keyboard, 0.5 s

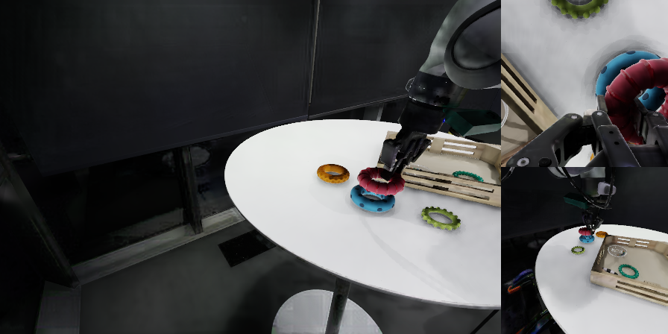R 316 290 485, -18 98 5, -88 -14 -46, 29. Camera 360, -2 47 88, 100 4 0

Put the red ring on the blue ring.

> f1 x29
